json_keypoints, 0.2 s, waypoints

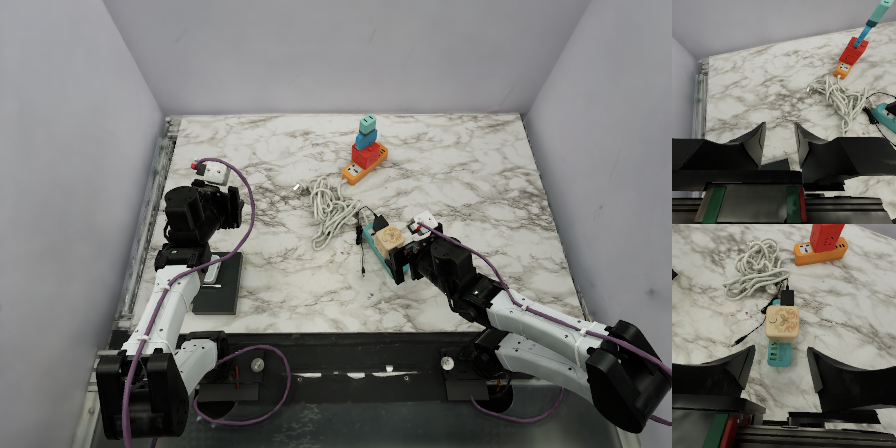R 244 -128 97, 78 45 -44, 50 -86 0, 85. L 339 276 183, 91 -22 -34, -24 -97 0, 45. Camera -168 41 960, 49 -1 -87, -1 -100 0
{"right": {"points": [150.9, -181.5, 149.9, 217.8, -82.2, 96.8, 270.6, -173.2, 97.2]}, "left": {"points": [229.9, 302.9, 224.2, 331.8, 244.9, 182.9, 347.1, 308.0, 183.1]}}

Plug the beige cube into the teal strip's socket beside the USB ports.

{"right": {"points": [153.3, -180.6, 151.4, 221.9, -81.1, 101.0, 274.0, -172.2, 101.3]}, "left": {"points": [230.0, 303.0, 224.2, 331.7, 244.8, 182.9, 347.2, 307.9, 183.1]}}
